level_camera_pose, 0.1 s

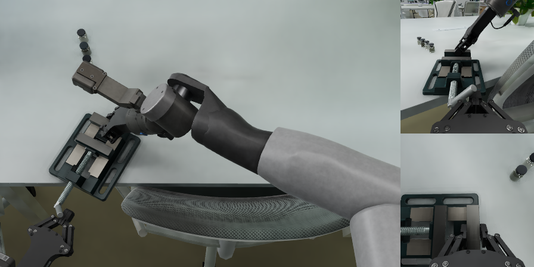R -189 821 358, -56 78 28, 45 0 89, 21. L -246 813 170, 47 6 88, 88 -1 -47, 0. Camera 867, 0 93 38, 100 0 0
R453705340444578528545500589021 L439703292547506588588499453000

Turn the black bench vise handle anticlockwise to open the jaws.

R453705340444578528545500589014 L432698296546505589589500454000
